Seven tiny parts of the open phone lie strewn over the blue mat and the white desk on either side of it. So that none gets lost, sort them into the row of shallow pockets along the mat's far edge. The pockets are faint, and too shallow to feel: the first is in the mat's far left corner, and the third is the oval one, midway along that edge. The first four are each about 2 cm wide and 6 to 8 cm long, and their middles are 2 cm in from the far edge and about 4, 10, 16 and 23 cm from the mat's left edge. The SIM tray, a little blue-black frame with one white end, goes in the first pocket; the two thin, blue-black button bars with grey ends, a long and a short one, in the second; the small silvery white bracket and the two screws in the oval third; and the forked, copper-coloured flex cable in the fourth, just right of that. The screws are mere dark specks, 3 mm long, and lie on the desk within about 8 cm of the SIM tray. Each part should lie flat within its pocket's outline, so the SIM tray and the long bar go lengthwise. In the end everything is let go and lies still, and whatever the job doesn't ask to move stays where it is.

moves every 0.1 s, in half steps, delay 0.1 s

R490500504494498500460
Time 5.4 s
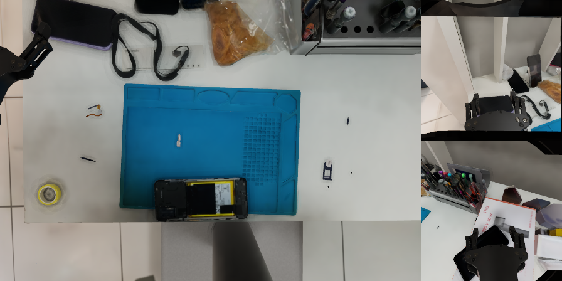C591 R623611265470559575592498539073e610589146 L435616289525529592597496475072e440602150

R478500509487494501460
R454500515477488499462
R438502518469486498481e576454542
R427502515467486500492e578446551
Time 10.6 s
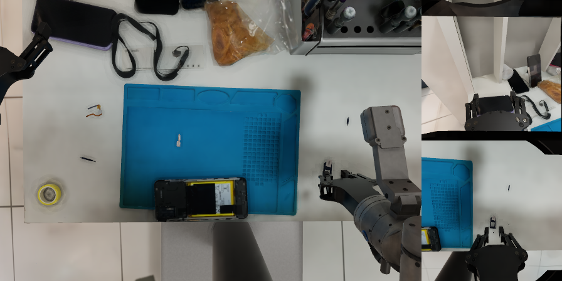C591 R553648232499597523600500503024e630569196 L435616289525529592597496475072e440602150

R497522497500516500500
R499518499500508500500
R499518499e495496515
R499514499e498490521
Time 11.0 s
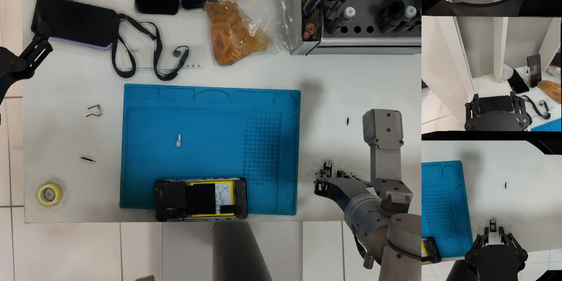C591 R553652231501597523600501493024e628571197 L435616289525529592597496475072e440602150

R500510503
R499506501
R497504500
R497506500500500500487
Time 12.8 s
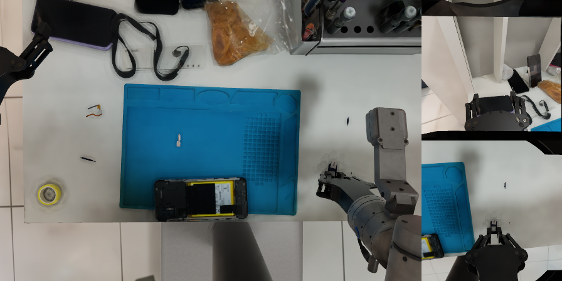C591 R552648231501597523600500495014e628564206 L435616289525529592597496475072e440602150

R452484522501474501500
R438482530501466501500e462492559
R453486526503476500500e470484554
R455490528504476499500
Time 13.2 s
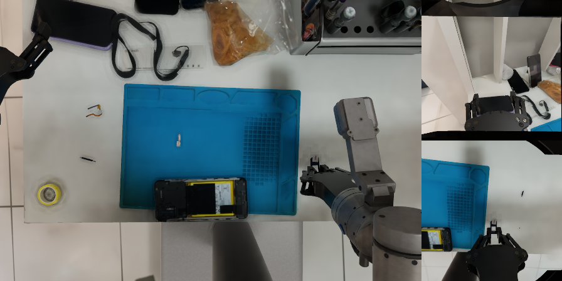C591 R543645235496597523599501513014e623564212 L435616289525529592597496475072e440602150

R442494528503468500500
R451494523501474501500
R452494525503476500500e464478546
R441496527503468500500e453472556
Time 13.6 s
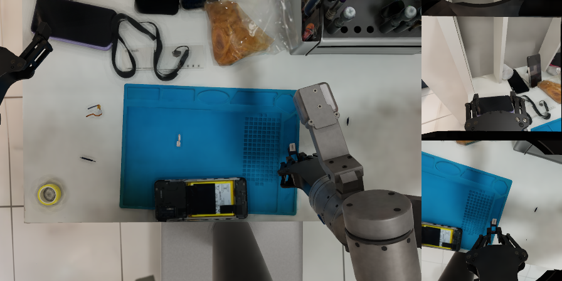C591 R533645239492597523595501531014e617562220 L435616289525529592597496475072e440602150

R453494526503474500500
R455496528503476500500
R442498528501468501500
R451496523501476501500e460480533
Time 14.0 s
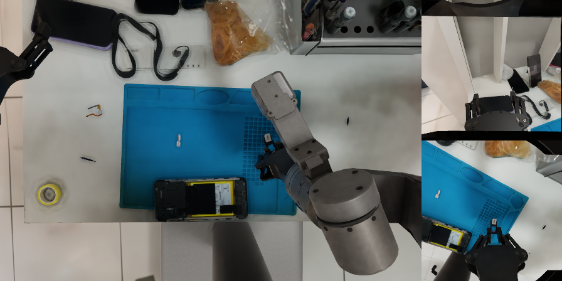C591 R522644244486597522586501551014e609559228 L435616289525529592597496475072e440602150

R453496526503476500500e457478533
R440498530503468500500
R452498525503476500500
R455500525503476500500
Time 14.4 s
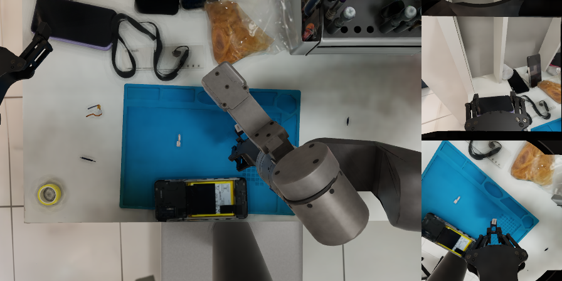C591 R512643249482596520576500565014e601556234 L435616289525529592597496475072e440602150

R442500528501468501500
R454500523501476501500
R453500526503476500500
R441502527501468501500
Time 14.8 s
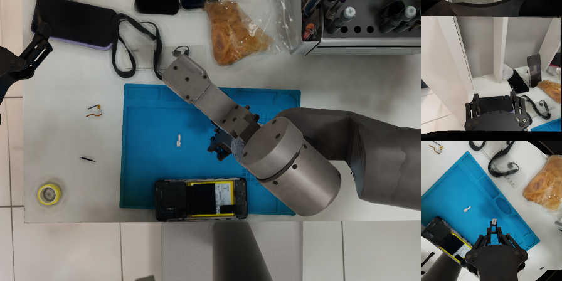C591 R504644253478596517563500577014e594555237 L435616289525529592597496475072e440602150

R452500522501476501500
R455502525501478499500
R442506528500468500500
R454502523501476501500
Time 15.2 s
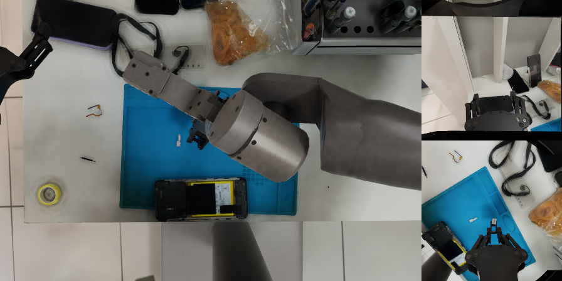C591 R491644258473596512543501590014e584553240 L435616289525529592597496475072e440602150

R458506525503478500500
R442510525501468501500
R455506522501476499500
R463506525501480499500
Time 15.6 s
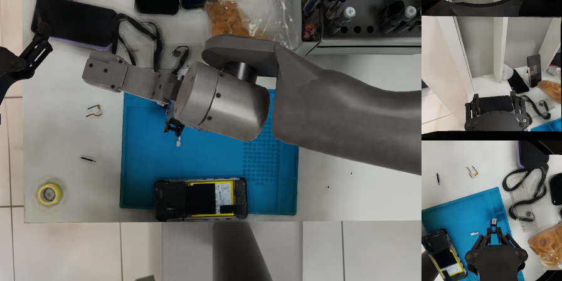C591 R483646262471595508528501596014e574550241 L435616289525529592597496475072e440602150

R459512521501476501500
R459510523503478500500
R475508517501486499500
R480510513503488500500
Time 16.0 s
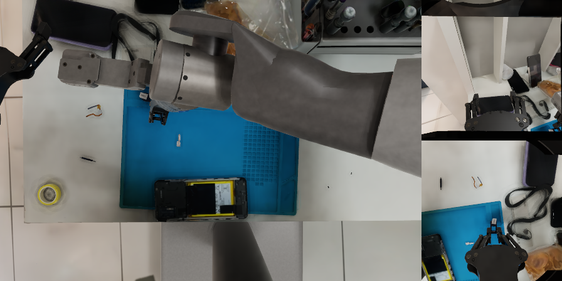C591 R475647265469595504513500599014e564548241 L435616289525529592597496475072e440602150

R484514509501488501500e478518493
R485514508500490500500e481522491
R486512502497494500500
R489512499
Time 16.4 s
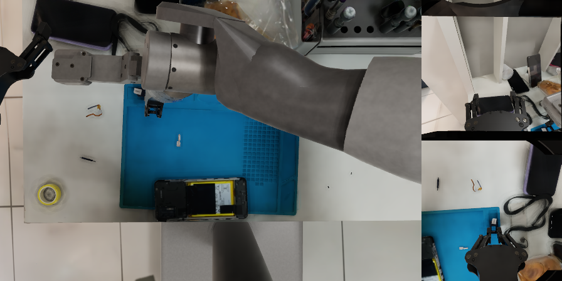C591 R472650267469595502505500600014e559549240 L435616289525529592597496475072e440602150

R497512500
R501512499
R497510497e506524495
R497510497e506526495
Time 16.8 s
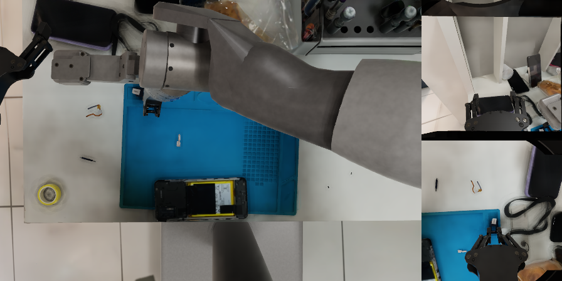C591 R472652268470595502504499600014e558551240 L435616289525529592597496475072e440602150

R497506494
hold
R501500501500500500514
R501498501500500500509
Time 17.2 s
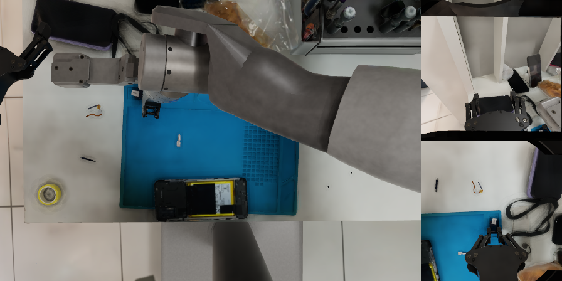C591 R471653267469595501504500600016e558554239 L435616289525529592597496475072e440602150

R501498501500500500505e507510499
Re507510499
R499500496
hold
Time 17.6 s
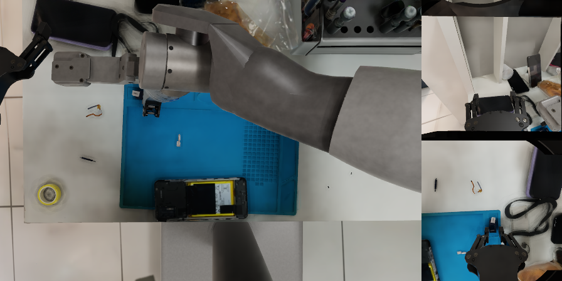C591 R471653267469595501504500600024e559555239 L435616289525529592597496475072e440602150

hold
hold
hold
hold
